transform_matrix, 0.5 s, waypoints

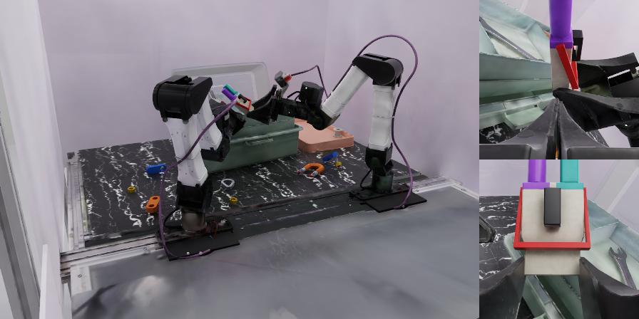R 325 -2 225, 47 86 19, 83 -50 24, 49. L 280 65 224, 84 -49 24, -50 -52 69, 0. Camera -919 553 583, 86 -35 -37, -38 -93 0
right matrix: -0.298 0.833 0.467 0.325 -0.045 -0.501 0.864 -0.002 0.954 0.236 0.187 0.225; gripper: 0.049
left matrix: 0.212 -0.504 0.838 0.280 0.699 -0.521 -0.490 0.065 0.683 0.689 0.241 0.224; gripper: 0.000

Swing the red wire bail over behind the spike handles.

right matrix: -0.299 0.832 0.467 0.325 -0.046 -0.501 0.864 -0.002 0.953 0.237 0.188 0.225; gripper: 0.005
left matrix: 0.213 -0.487 0.847 0.302 0.692 -0.537 -0.482 0.053 0.690 0.689 0.223 0.232
